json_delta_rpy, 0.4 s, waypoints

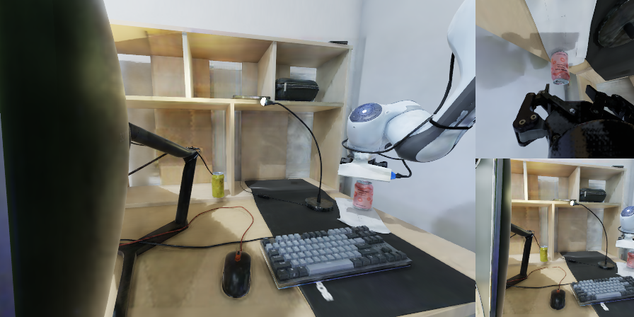R 681 -232 158, 46 -57 -68, 78 63 0, 90. Camera 126 382 338, 97 -16 -16, -16 -99 0

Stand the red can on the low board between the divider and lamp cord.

{"arm": {"position": {"x": 33.4, "y": -57.6, "z": -69.1}, "rotation": {"roll": 0.3, "pitch": 0.1, "yaw": -0.7}}}
